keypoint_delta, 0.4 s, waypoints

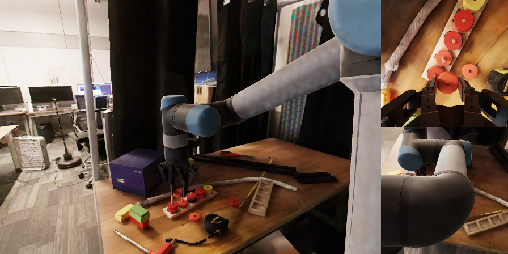R -50 351 569, 0 100 -1, 91 -1 -42, 33. Camera 444, -1 24 97, 100 3 0

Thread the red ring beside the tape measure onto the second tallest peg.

R498496496530500488470500515
